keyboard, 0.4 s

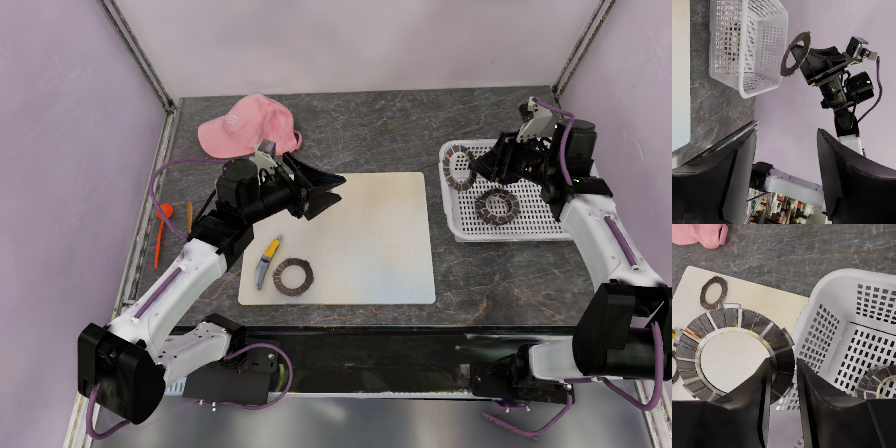R 251 733 507, -56 41 72, 82 42 39, 19. L -46 678 422, 78 26 57, 22 -97 13, 48. Camera 945, -6 89 45, 100 6 0

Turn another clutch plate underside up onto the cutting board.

R> a48 r17 s25 k7 q2 j23 x19 L> d21 r5 w27 i5 e4 l7 x1
